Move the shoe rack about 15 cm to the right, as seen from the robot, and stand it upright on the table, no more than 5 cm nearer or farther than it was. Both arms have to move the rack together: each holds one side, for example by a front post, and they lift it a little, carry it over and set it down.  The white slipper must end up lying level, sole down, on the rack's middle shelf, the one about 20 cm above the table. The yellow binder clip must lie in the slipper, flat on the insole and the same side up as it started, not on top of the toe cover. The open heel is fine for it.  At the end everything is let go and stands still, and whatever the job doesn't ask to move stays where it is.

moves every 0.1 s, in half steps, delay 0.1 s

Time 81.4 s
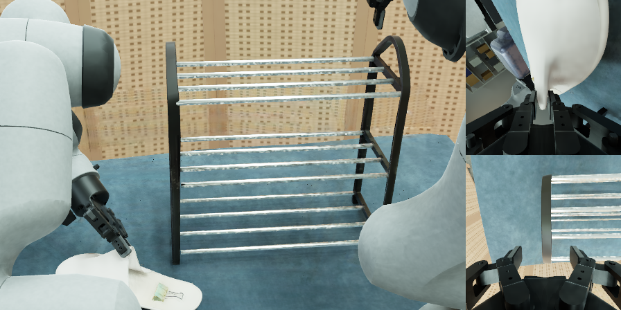C530 R576580499498598518400499493062e564526368 L453675455561543433519574565015e439565417

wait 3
L525478498500490500490
L550454492500480500490
L575428488502464498490
L591410487504452499490
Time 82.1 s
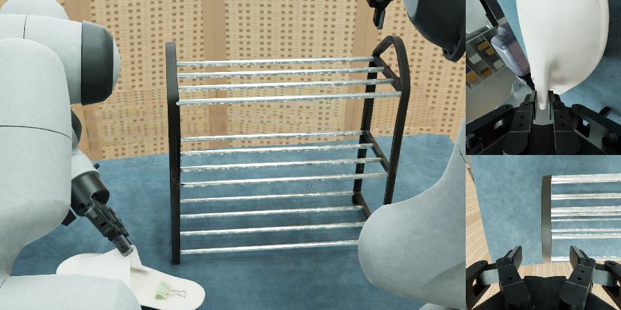C530 R576580499498598518400499493062e564526368 L456671455565541436516575564015e439560414

L594404483506444501490
L589404478506440503490
L583406475504438503490
L580408473504436503490
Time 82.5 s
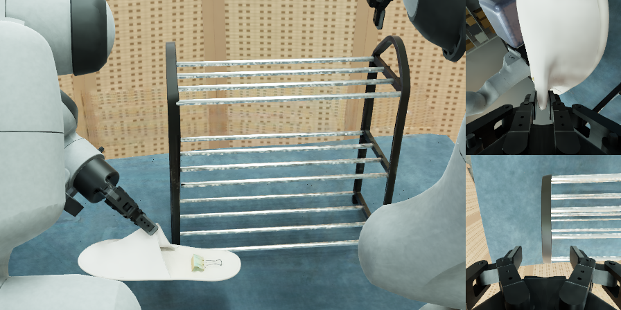C530 R576580499498598518400499493062e564526368 L469656453579541455499575567015e441546400

L576408472504436503490
L573406474504436503490
L573404474503436505490
L571404475503436505490
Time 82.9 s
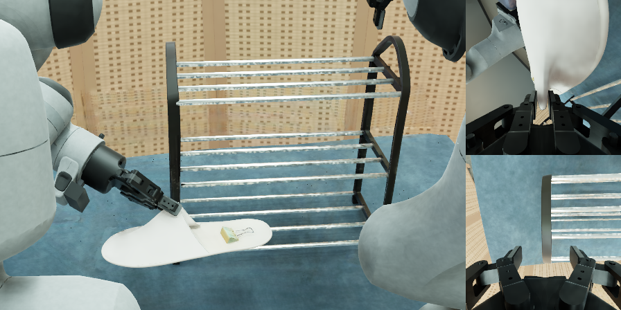C530 R576580499498598518400499493062e564526368 L480643450588542479480575563015e443533380

L579410479504436503490
L584414482504436503490
L589432491502440502490
L592446497502442502490
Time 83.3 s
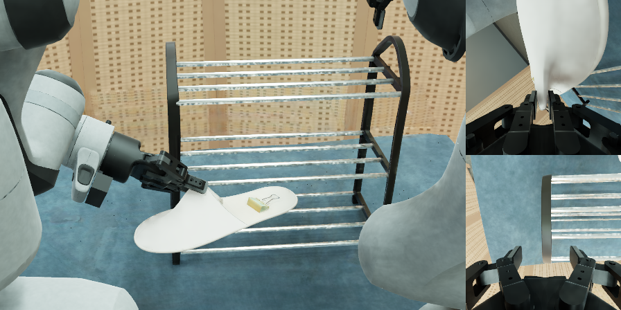C530 R576580499498598518400499493062e564526368 L492631448590542505462574555015e444527356

L571464502502454502490
L566478517502456502490
L565488535500452500490
L554494540500458500490
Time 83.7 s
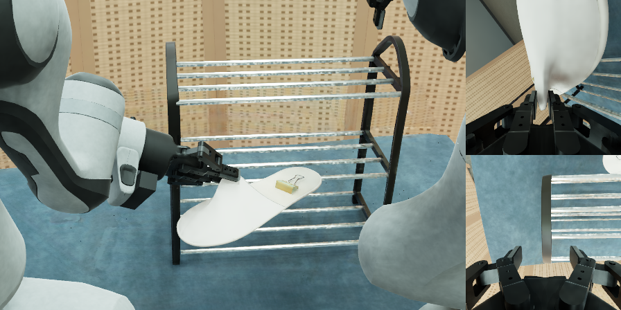C530 R576580499498598518400499493062e564526368 L504627449587543526450573546015e446526342

L552500553500460500490
L543502572500456500490
L532502574502462500490
L526506589502462502490
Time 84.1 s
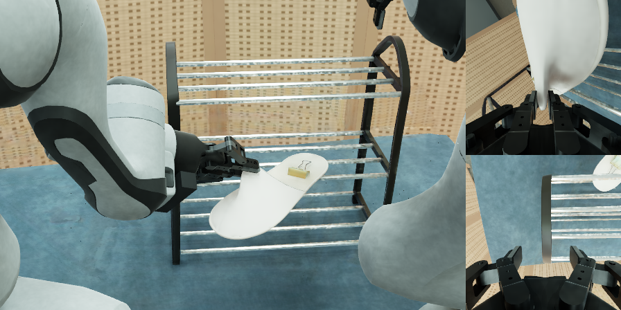C530 R576580499498598518400499493062e564526368 L511627455580542543442574534015e448526341

L521512605502460502490
L515514602501464504490
L513518606499464504490
L509520603499464504490
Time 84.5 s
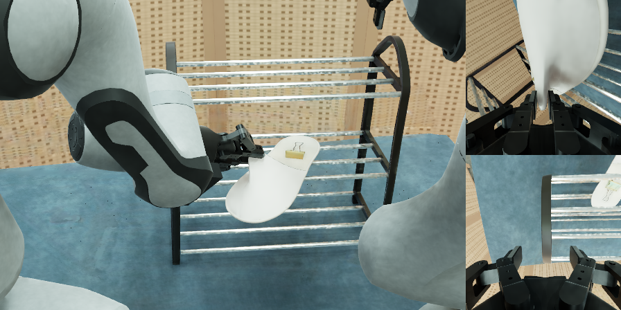C530 R576580499498598518400499493062e564526368 L512626466571542557437574523015e450526347

L505520600499464504490
L507520578499474504490
L506520570499480504490
L504520563499484504490
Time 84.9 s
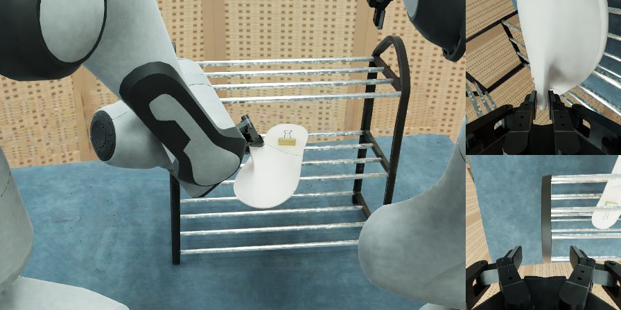C530 R576580499498598518400499493062e564526368 L512628475562542566435575514015e453526355

L500518559499486504490
L501518555499486504490
L500516551499488504490
L501520543499490504490
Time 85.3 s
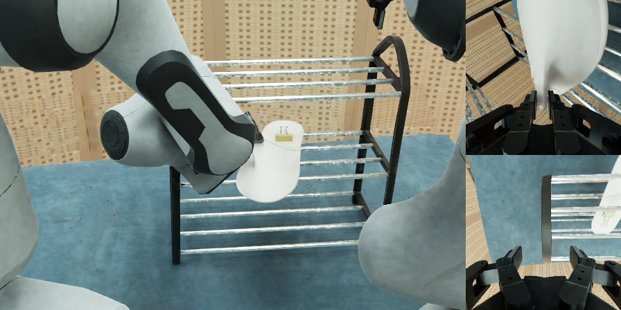C530 R576580499498598518400499493062e564526368 L512629480559542569434575511015e454527360

L502524535499492504490
L501528531499494504490
L502530527499496504490
L502524525
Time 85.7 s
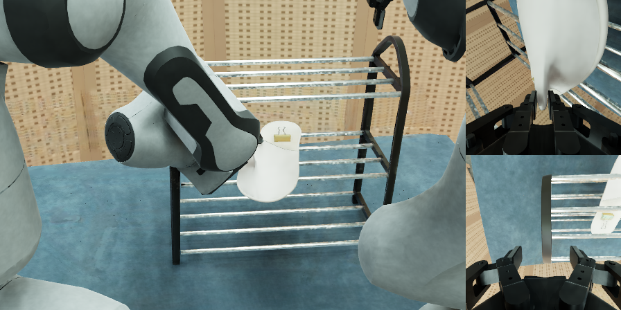C530 R576580499498598518400499493062e564526368 L512631482558542570434574510015e454527362

L502516525
L504510525
L504508525
L504508523
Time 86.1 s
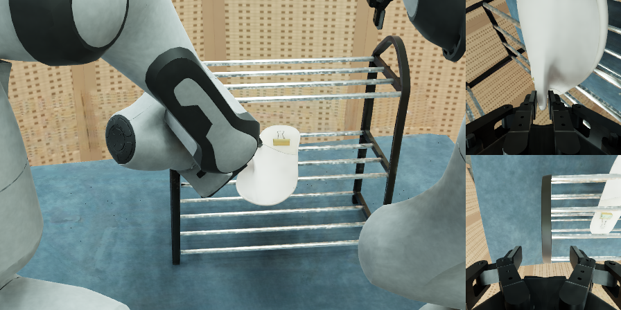C530 R576580499498598518400499493062e564526368 L511632482558543570433574509015e455528364

L502508523
L503508521
L504508515
L503504509
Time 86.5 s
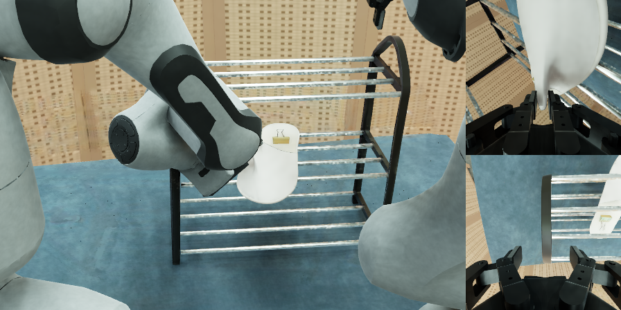C530 R576580499498598518400499493062e564526368 L512633485556542571433574509015e455528366

hold
hold
L497500495
L497498495
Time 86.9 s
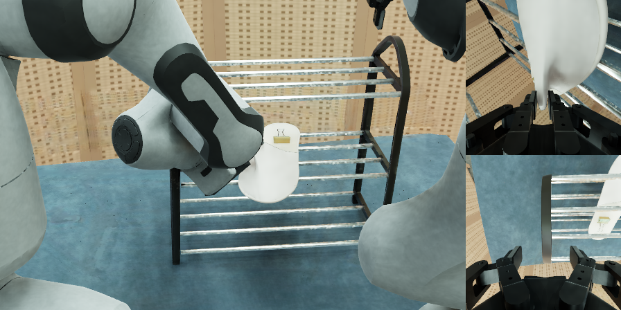C530 R576580499498598518400499493062e564526368 L512633486556543571433573509015e456528367

L497498495
L497498495
L497498495
L497498495
L497498495
L497498495
L499498496
L499500496
L499500496
L501500496
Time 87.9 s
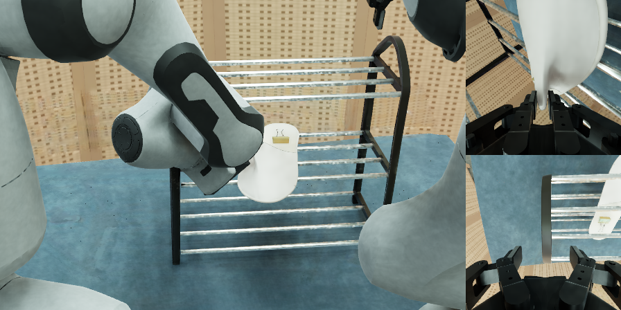C530 R576580499498598518400499493062e564526368 L512633486556543571432573509015e456528367

L501500496500500500517
L501500496500500500517
L501500496500500500517
L501498496500500500509
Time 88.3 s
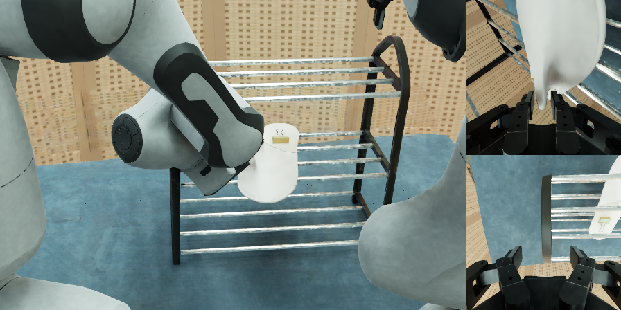C530 R576580499498598518400499493062e564526368 L512634485556543571432573508031e455528367

L502496498
L502496500
hold
hold
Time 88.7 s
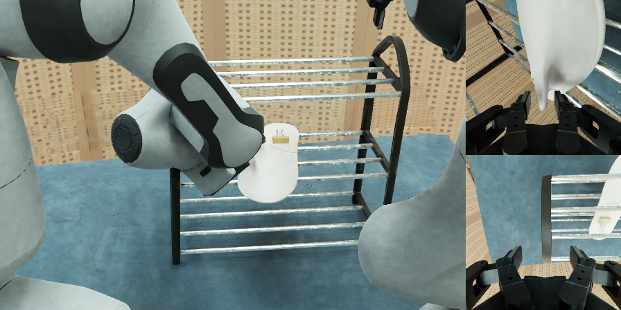C530 R576580499498598518400499493062e564526368 L512633485556543571432573509032e455528366

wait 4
L489492484
L477482470
L469474442
L465466421
L465466417
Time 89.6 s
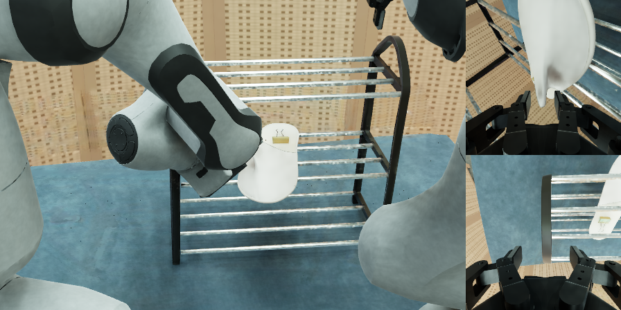C530 R576580499498598518400499493062e564526368 L509631480555544571432572508032e454527360

L472470414
L481474420
L488480427
L492484438
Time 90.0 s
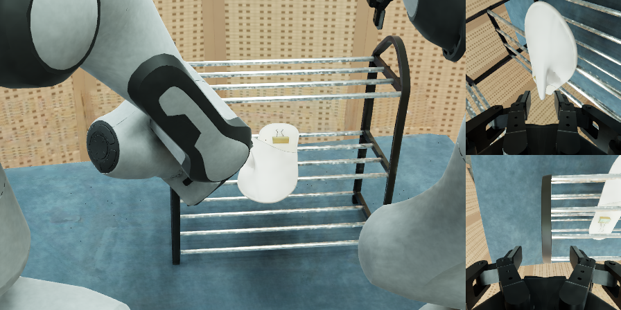C530 R576580499498598518400499493062e564526368 L505628470554543572431572508032e451526348

L496486449
L500490464
L501490470498504498516
L502492474498504498516
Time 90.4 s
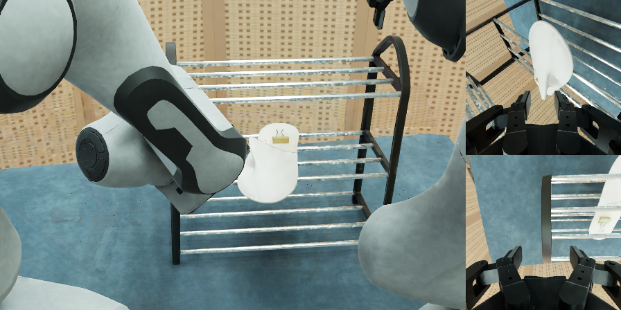C530 R576580499498598518400499493062e564526368 L503627464554543572432572508035e450526341

L502492474498504498513
L502492474498504498505
L500492474
L502492474
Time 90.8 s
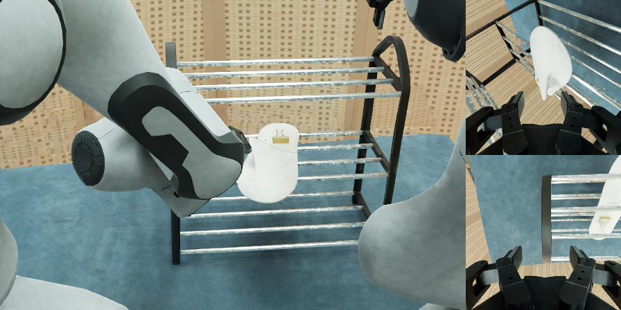C530 R576580499498598518400499493062e564526368 L503626461554543572432573509048e449526338

L504492478
L505494485
L506494489
L505496493
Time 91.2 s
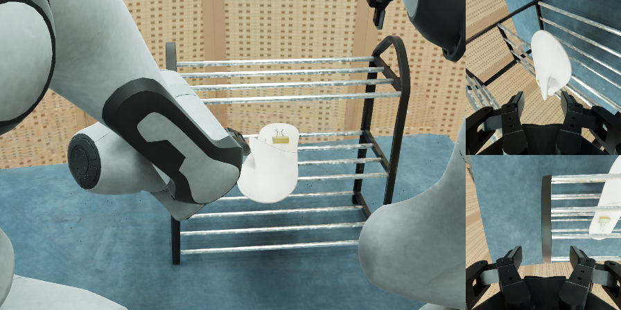C530 R576580499498598518400499493062e564526368 L502626460555543572432573509048e448527336

L505498495
L507498495
L505498495
L505498497
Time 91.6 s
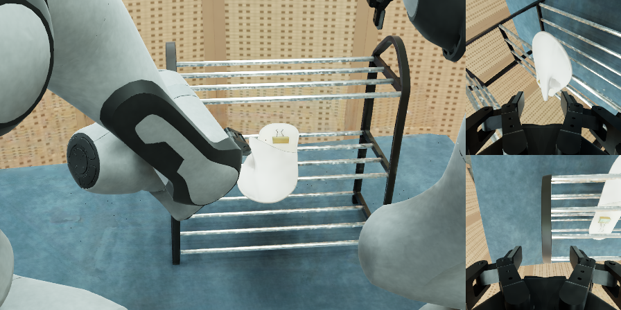C530 R576580499498598518400499493062e564526368 L503626459556543571432573509048e448527335

hold
hold
hold
hold
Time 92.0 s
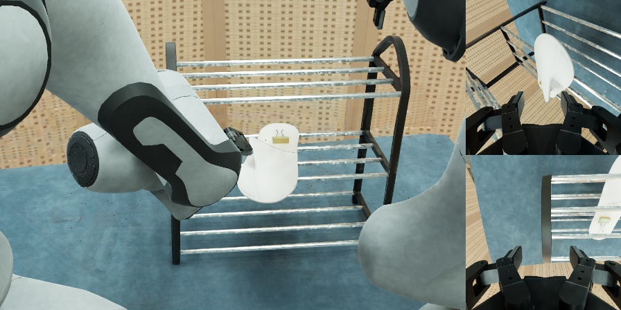C530 R576580499498598518400499493062e564526368 L503625459556543571433573509048e448527335

hold
hold
hold
hold
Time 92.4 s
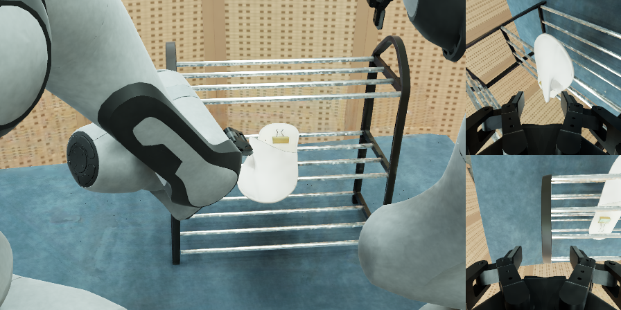C530 R576580499498598518400499493062e564526368 L503625459556543571433573509048e448527335

hold
hold
hold
hold
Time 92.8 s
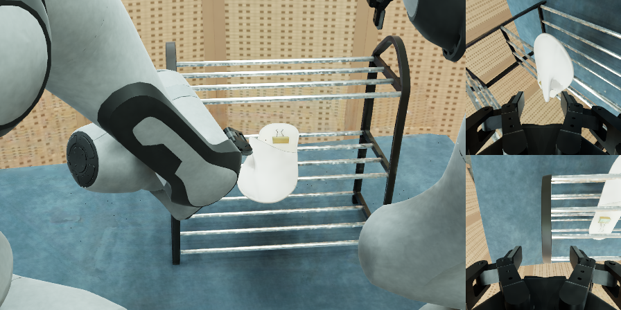C530 R576580499498598518400499493062e564526368 L503625459556543571433573509048e448527335

hold
hold
hold
hold
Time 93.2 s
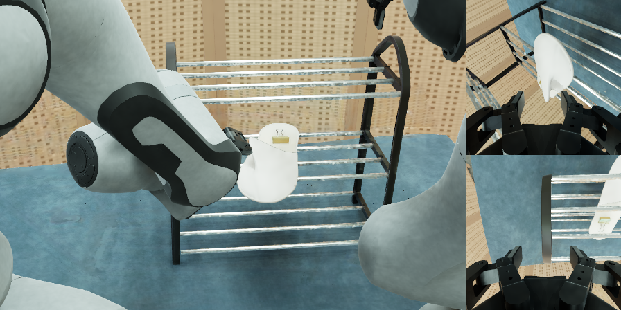C530 R576580499498598518400499493062e564526368 L503625459556543571433573509048e448527335

done
